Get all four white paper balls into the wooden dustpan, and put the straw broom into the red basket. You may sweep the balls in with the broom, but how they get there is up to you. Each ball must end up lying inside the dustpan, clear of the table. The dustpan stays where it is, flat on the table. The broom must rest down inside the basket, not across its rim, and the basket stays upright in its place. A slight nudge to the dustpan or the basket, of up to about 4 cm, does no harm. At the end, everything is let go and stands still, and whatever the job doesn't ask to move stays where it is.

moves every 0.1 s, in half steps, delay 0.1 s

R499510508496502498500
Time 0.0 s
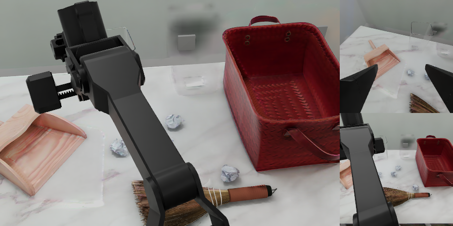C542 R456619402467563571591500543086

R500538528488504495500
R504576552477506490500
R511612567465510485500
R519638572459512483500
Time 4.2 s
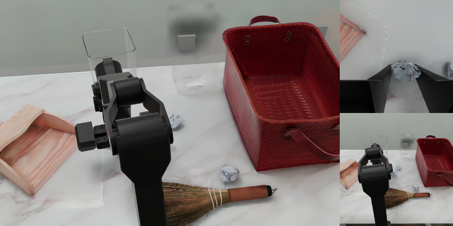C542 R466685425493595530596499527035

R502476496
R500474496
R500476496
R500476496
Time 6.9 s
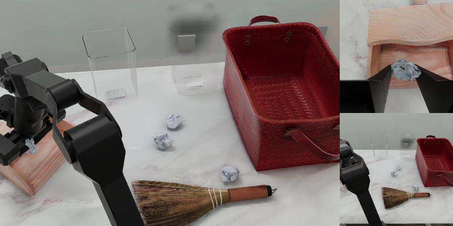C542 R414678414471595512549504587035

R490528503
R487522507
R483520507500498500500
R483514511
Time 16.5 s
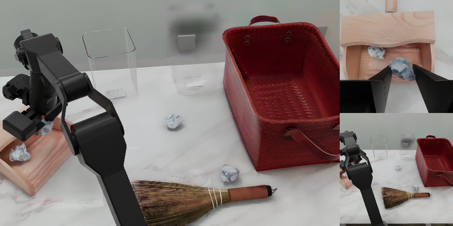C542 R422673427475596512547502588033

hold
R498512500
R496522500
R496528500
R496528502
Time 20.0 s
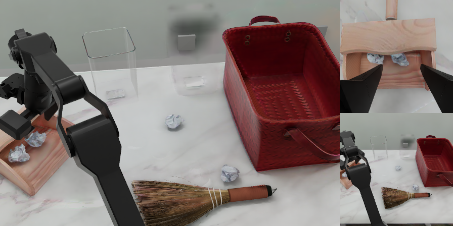C542 R418674429475596512547502588068

hold
R549482516498520502500
R662448536496566502500
R752424534494602504500
R720436512496590504500
R604472497498544502500
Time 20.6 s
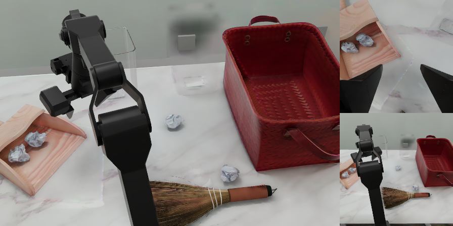C542 R451664434481596520582504557068

R516494495498508500500
R496500498
hold
hold
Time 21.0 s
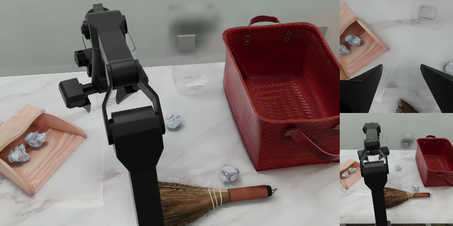C542 R458661434483596521588505547068

R523508512502508500500
R579530540504530498500
R648552561506556494500
R690564562507572492500
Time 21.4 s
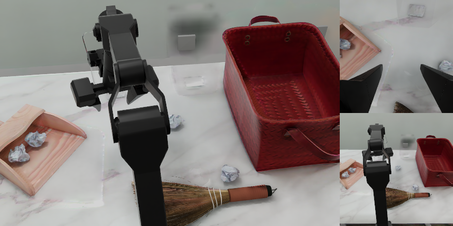C542 R468665438486596524593504536068

R686562541506568494500
R629542521506546496500
R554520506502518498500
R508504501
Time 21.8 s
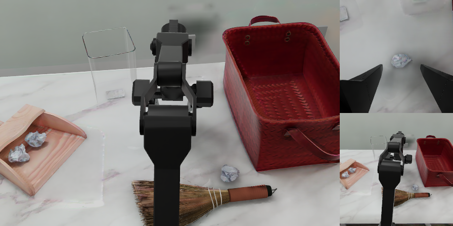C542 R499675446502595531600499497068

hold
hold
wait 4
R500510502
R502520504
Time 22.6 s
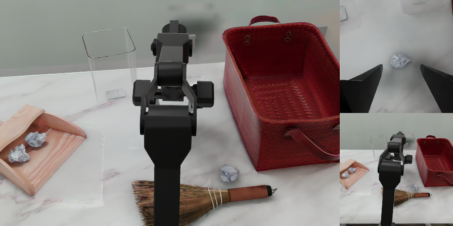C542 R499676446502595531600499497068

R502526506
R502526506
R502526504
R502524504
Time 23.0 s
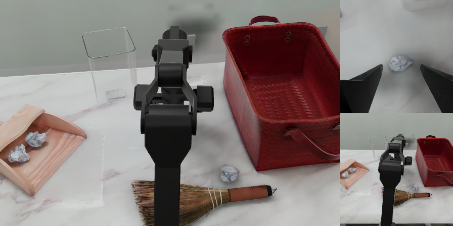C542 R499680447502595531600499497068

R502524504
R502524506
R500524504500502500494
R500522504500502500494
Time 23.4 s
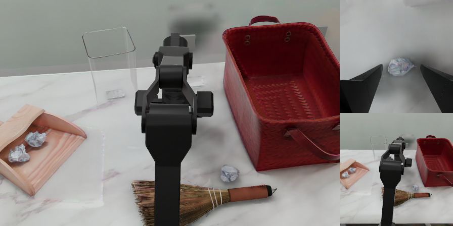C542 R500685448502595531600499497067

R500512502500500500489
R500504500500500500489
R500500498500500500494
R500500500500500500489
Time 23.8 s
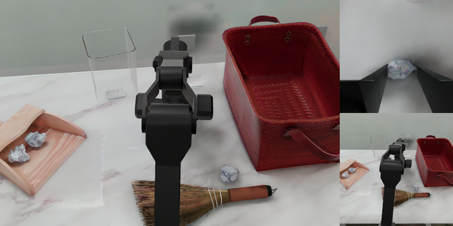C542 R500687448502595531600499497048

R500498500500500500489
R500498500500500500489
R500500500500500500489
R500500500500500500494
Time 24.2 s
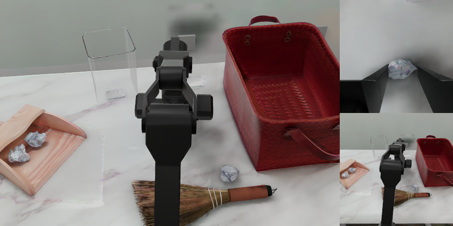C542 R500687448502595531600499497044

R500500500500500500489
R500500500500500500494
R500500500500500500494
R500490498500500500494
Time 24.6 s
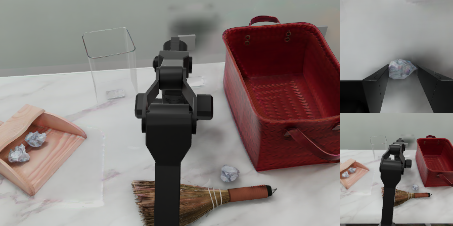C542 R500687448502595531600499497043

R500480496500500500505
R500476496
R500476496
R500476496
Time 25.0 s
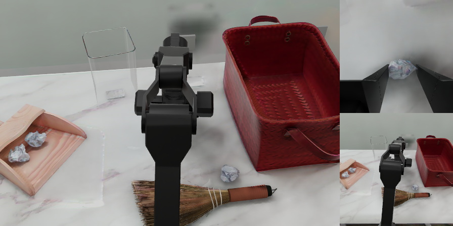C542 R500684448502595531600499497043

R500474496
R500476494
R500476494
R500476496
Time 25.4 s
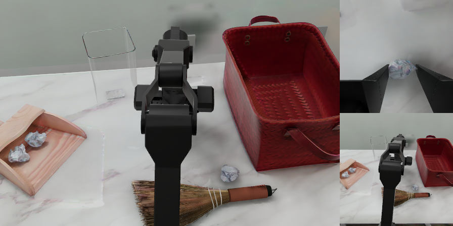C542 R500679447502595531600499497043

R498476496
R500484498
R500494498
hold
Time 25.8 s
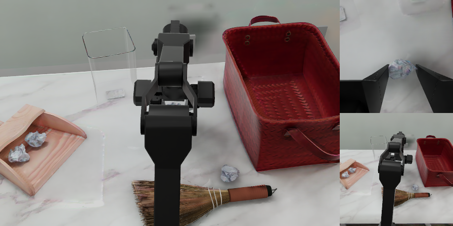C542 R500676446502595531600499497043

hold
R480500499500494500500
R426500497500478500500
R355498486498456500500
R298494466498436500500
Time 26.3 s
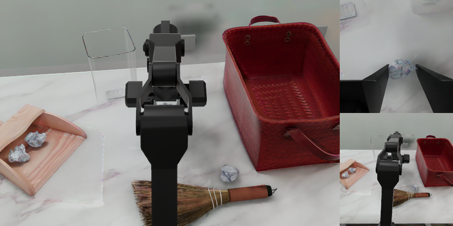C542 R490675446499595531600499507043

R268494439498426500500
R262494413498422500500
R277496392496424500500
R312496386496432500500
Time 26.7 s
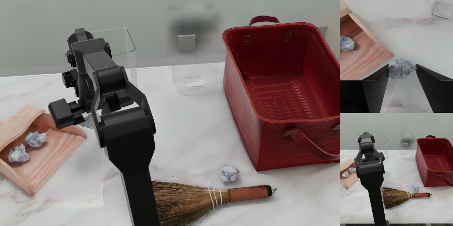C542 R445674432484596525584500555043

R361496400498446502500
R416496434500466502500
R470498472500486500500
R496500496
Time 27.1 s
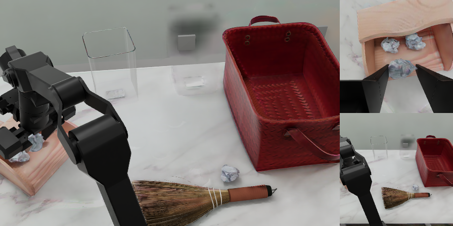C542 R420674415477596516561501579043

hold
hold
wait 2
R498510500
R496518500
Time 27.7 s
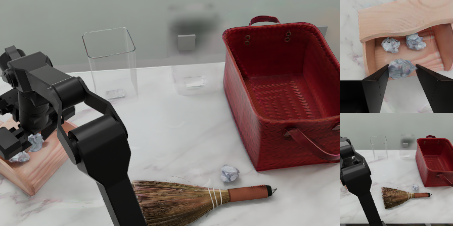C542 R420674415477596516561501579043

R496524500
R496526502
R496526502
R496526500
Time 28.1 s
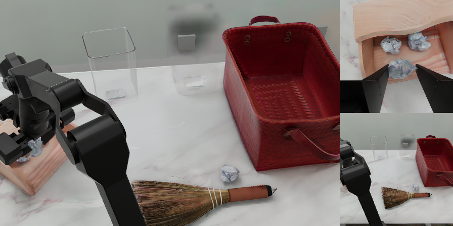C542 R419678415477596517561501579043

R496528502
R496528502
R496524502
R494522502
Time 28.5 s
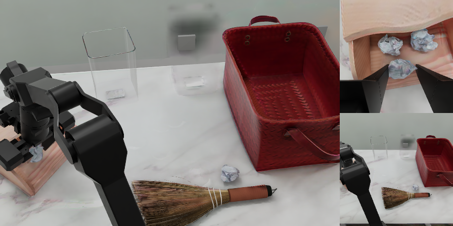C542 R419683415477596517561501579043

R496514502500500500514
R498506500500500500514
R500502500500500500509
hold
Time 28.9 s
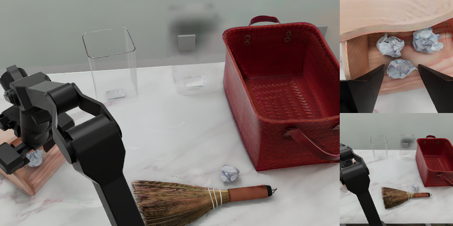C542 R418686415477596517561501579058

hold
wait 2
R502490498
R506482496
R506476496
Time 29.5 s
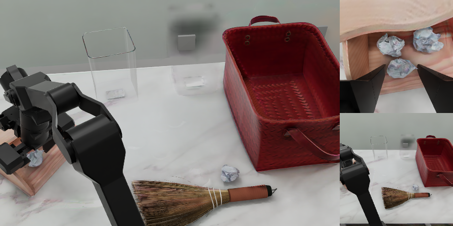C542 R418685415477596516561501579056

R506474496
R506474496
R506476496
R504476496
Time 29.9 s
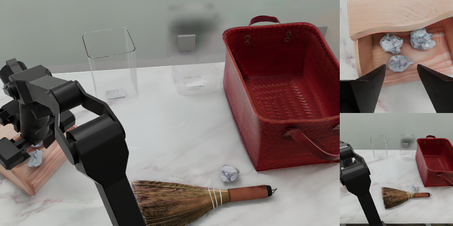C542 R420680414477596516561501579056

R506476496
R506476494500500500512
R506474496500500500512
R504486498500500500506
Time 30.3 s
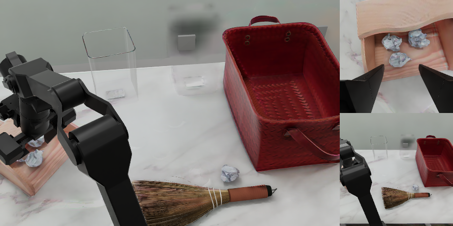C542 R421676413477596516561501579066

R502494498
hold
hold
hold
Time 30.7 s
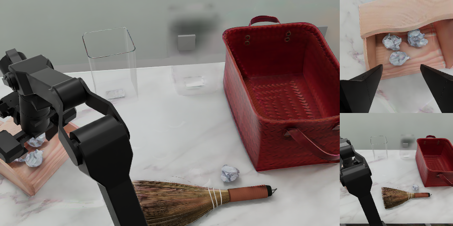C542 R421674413477596517561501579068

hold
R515500509500506500500
R556500526502518496500
R615496548507536492500
R671496554507552490500
R717496548509566489500
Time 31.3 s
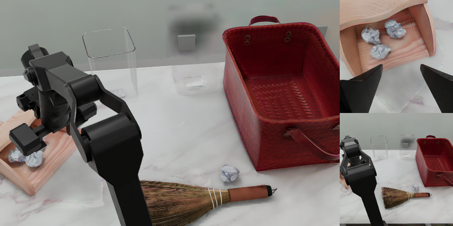C542 R437674419483596522573497568068

R745498527509574487500
R755500496509578483500
R751502464507580482500
R731504436505578484500
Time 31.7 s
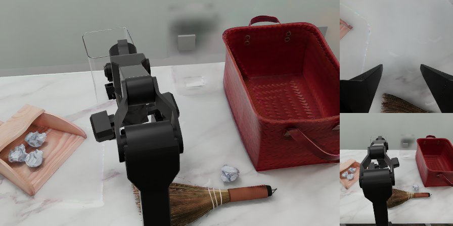C542 R485673423507595531596485523068

R700506420505570484500
R660504415503558486500
R614504426503544490500
R566502453502528494500
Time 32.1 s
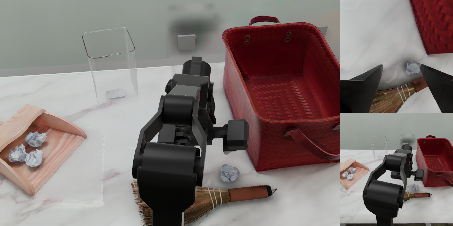C542 R522674408530592525594475478068

R523502482502512496500
R504500496
hold
hold
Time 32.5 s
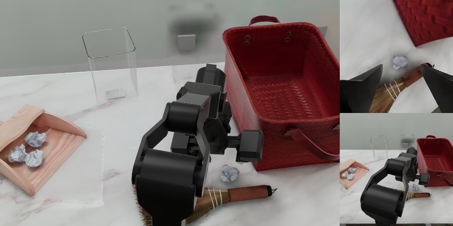C542 R527674404534591523592473470068

hold
R504508500
R506518500
R508524501
R506526502
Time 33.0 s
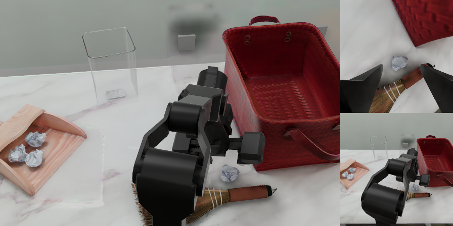C542 R528676404535591524591473469068

R506526502
R506526502
R508524503
R508524503
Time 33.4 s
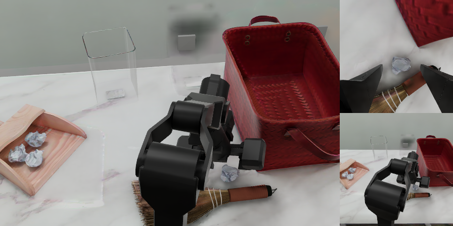C542 R530681404535591524591473469068

R508522503498500502494
R506520502498500502494
R504512502500500500489
R500506500500500500489
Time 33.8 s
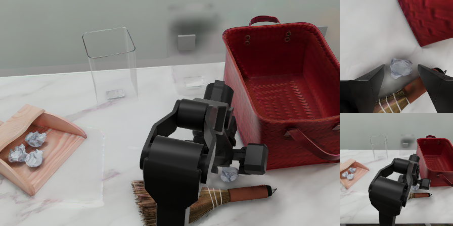C542 R531685404534591523591474469059

R500502500500500500494
R500500500500500500489
R500500500500500500489
R500500500500500500489
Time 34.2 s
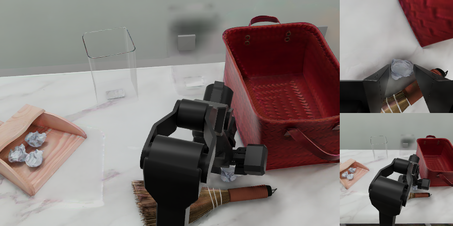C542 R531685404534591523591474469038

R500500500500500500489
R500500500500500500489
R500500500500500500489
R500500500500500500489
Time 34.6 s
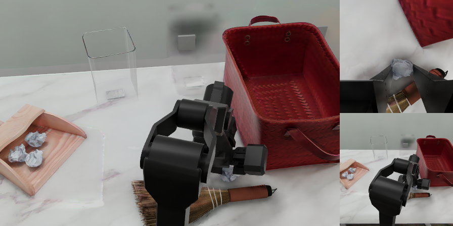C542 R531685404534591523591474469030

R500500500500500500494
R500500500500500500489
R500500500500500500494
R500500500500500500494
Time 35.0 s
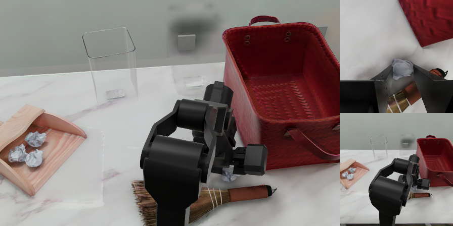C542 R531685404534591523591474469029

R496492498500500500494
R494482498500500500505
R492476499
R492476497
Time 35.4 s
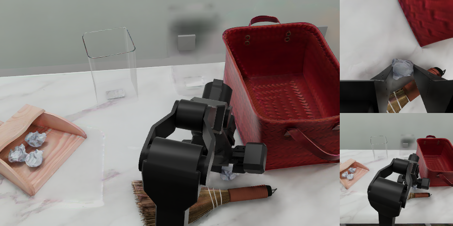C542 R530683404534591523592473470029

R494478498
R494476498
R492476497
R492476497
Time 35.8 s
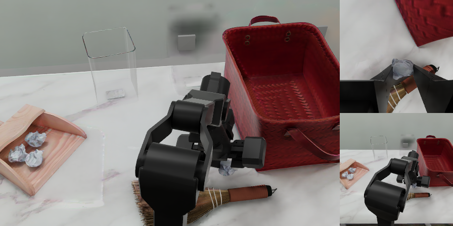C542 R529679404534591523592473470030

R492476497
R494476500
R496486500
R498496500
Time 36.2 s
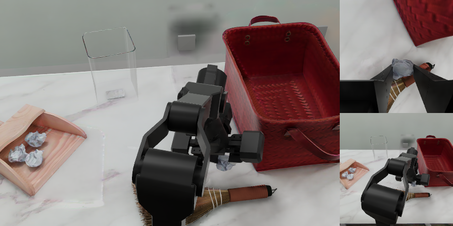C542 R528675403534591523592473470030

R500500498
hold
R494500506500496500500
R476496526500488502500
R448490552500476506500
R420486575497466510500
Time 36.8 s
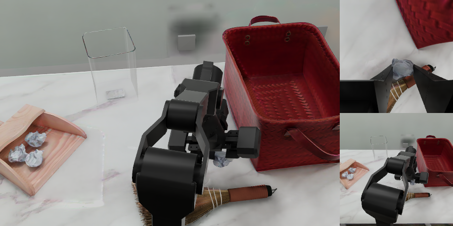C542 R524674407532591525593474474030

R392486585495456512500
R363486590495448512500
R337488587495442514500
R316490575495440514500
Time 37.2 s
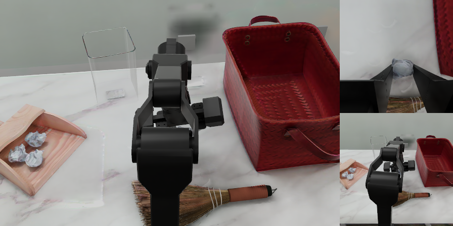C542 R501671424516594530598481506030

R303492558495438514500
R297496538493438514500
R300500516493440514500
R314502495493446512500
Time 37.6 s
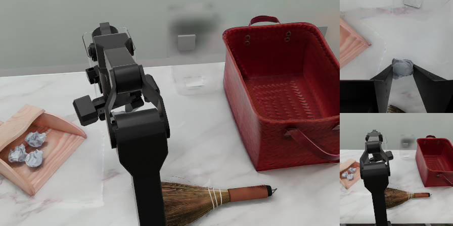C542 R462670434494596528588492547030

R335506480493452510500
R363506474493460508500
R399506477496470506500
R441502482498482504500
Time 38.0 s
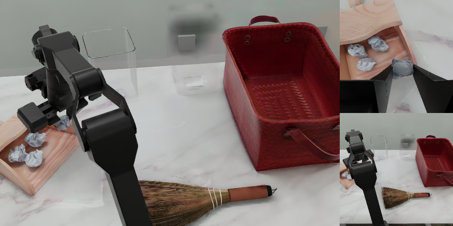C542 R431672430481596519569500572030

R476500492500494502500
hold
hold
hold
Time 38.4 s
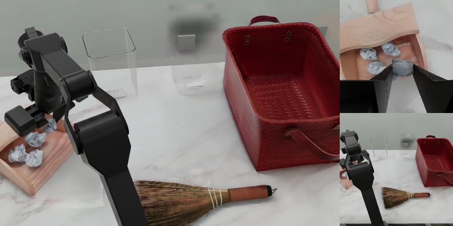C542 R426672429478596517565501576030

hold
R500510500
R500522498
R500526498
R500524500
R498522500
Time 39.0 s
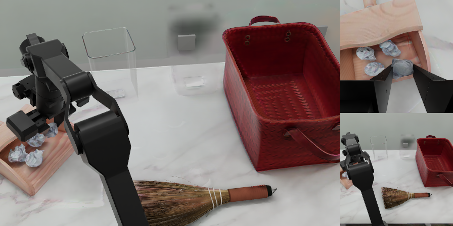C542 R426676428478596517565501576030

R498524500
R500526500
R500526500
R498524502
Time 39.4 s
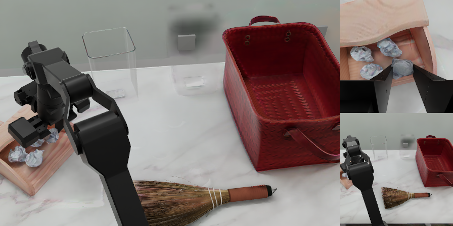C542 R426680428478596518565501576030

R496522504
R498514502500498500514
R498506500498498500514
R502502500498500500509
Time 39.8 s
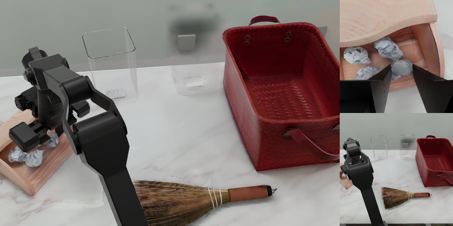C542 R425684429478596517565501576040

hold
hold
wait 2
R502490498
R504480496
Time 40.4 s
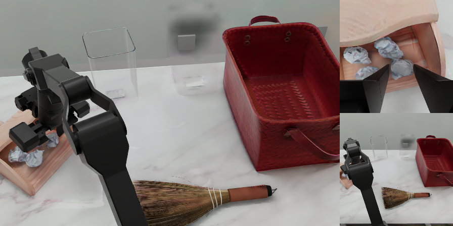C542 R425684429478596517565501576043

R506476494
R506476494
R506480494
R506478496
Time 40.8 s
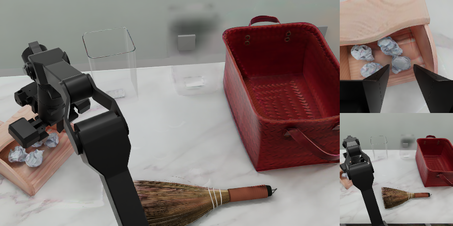C542 R426679428478596517565501576043

R506478494500500500508
R506476494500500500508
R504476494500500500522
R506478496500500498517
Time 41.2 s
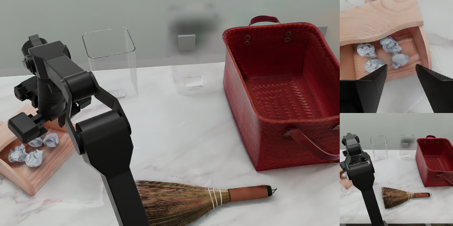C542 R427675427478596517565501576055

R504488498500500500509
R502496500
hold
hold
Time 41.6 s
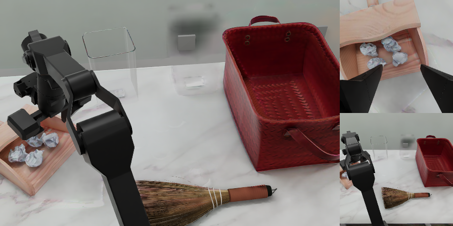C542 R428672427478596517565501576068

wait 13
R504500498
R514500501500496498500
R528496502502492496500
R546494503502488496500
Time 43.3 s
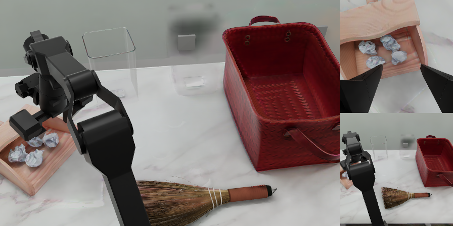C542 R429672427479596517564501577068

R558494500502486496500
R568492499502482496500
R577492495502480496500
R583492492504476496500
